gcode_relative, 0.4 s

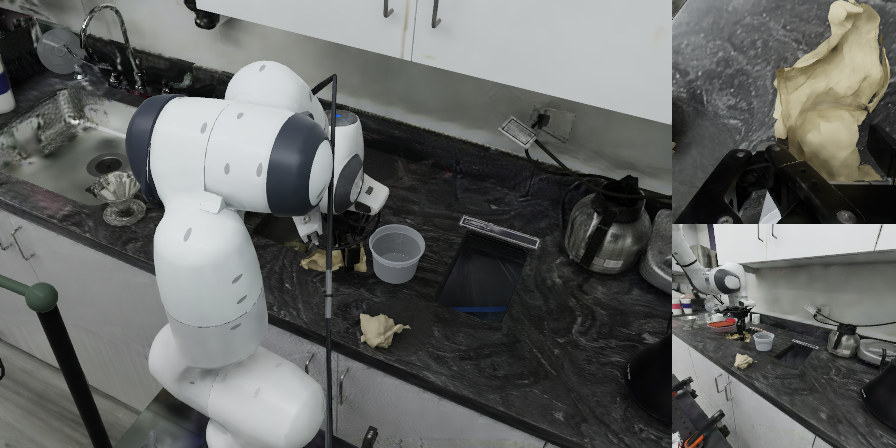R 452 64 65, 2 -2 -100, 70 71 0, 63. Camera -344 -322 986, 65 33 -68, 46 -89 0

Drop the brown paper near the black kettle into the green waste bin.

G91 G1 X-0.9 Y-0.3 Z-1.5 A0.3 B0.2 C0.2 S23.8
